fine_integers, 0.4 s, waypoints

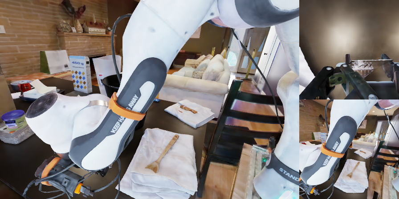R 533 300 28, 9 -34 -94, 97 25 1, 55. Camera 166 502 487, 53 -75 -40, -80 -59 4
53326,30007,2765,17425,22436,-3063,5465

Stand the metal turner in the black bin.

53067,30168,10100,17413,22525,-3082,1488
